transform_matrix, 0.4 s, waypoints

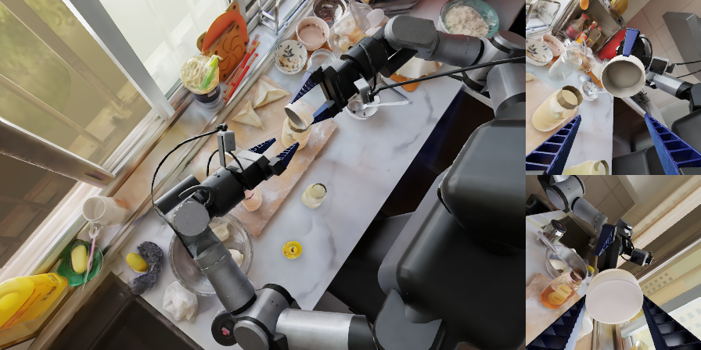R 398 -69 337, 19 98 -3, 64 -10 76, 72. L 393 6 311, -17 -97 -17, -65 -2 76, 91. Camera 296 225 1039, 12 -17 -98, -81 -58 0
right matrix: -0.743 0.642 0.188 0.398 0.165 -0.096 0.982 -0.069 0.648 0.760 -0.034 0.337; gripper: 0.072
left matrix: 0.743 -0.647 -0.174 0.393 -0.245 -0.020 -0.969 0.006 0.623 0.763 -0.173 0.311; gripper: 0.091

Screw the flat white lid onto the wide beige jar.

right matrix: -0.956 0.248 0.157 0.421 0.238 0.342 0.909 -0.083 0.171 0.907 -0.386 0.393; gripper: 0.031
left matrix: 0.915 -0.395 -0.083 0.373 -0.154 -0.150 -0.977 -0.025 0.373 0.906 -0.198 0.327; gripper: 0.100
